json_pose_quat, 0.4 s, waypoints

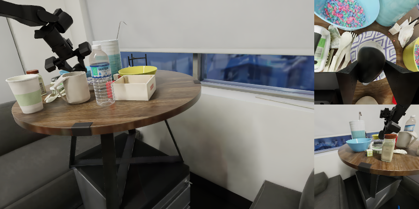R 596 116 91, 54 12 -83, 65 -69 32, 39. Camera 129 -611 229, 76 54 -37, 56 -82 -6
{"arm": {"position": [0.596, 0.116, 0.091], "rotation": [0.058, 0.875, 0.388, 0.283], "gripper": 0.039}}

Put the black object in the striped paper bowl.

{"arm": {"position": [0.627, 0.097, 0.093], "rotation": [0.095, 0.858, 0.389, 0.322], "gripper": 0.034}}
